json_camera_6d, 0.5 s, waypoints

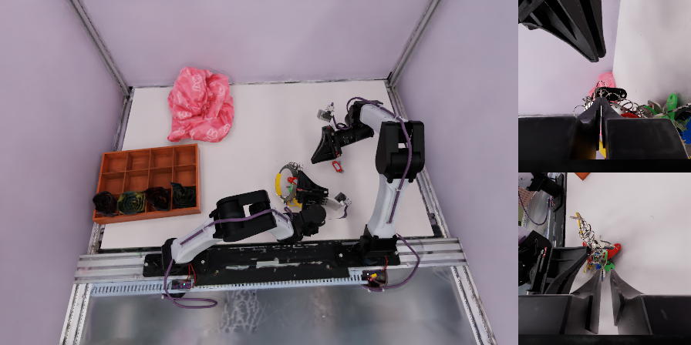R 189 -49 979, -93 33 19, 4 -41 91, 14. L 146 7 965, 15 -87 48, 7 49 87, 2. Camera 947, 0 -47 -89
{"right": {"position": [0.189, -0.049, 0.979], "rotation": [-0.377, -0.849, -0.371, 0.040, -0.415, 0.909], "gripper": 0.014}, "left": {"position": [0.146, 0.007, 0.965], "rotation": [0.986, 0.098, -0.133, 0.068, 0.490, 0.869], "gripper": 0.002}}

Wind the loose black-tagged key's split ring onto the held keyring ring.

{"right": {"position": [0.172, -0.043, 0.972], "rotation": [-0.364, -0.866, -0.343, 0.018, -0.375, 0.927], "gripper": 0.015}, "left": {"position": [0.145, 0.008, 0.965], "rotation": [0.987, 0.098, -0.131, 0.066, 0.491, 0.869], "gripper": 0.000}}
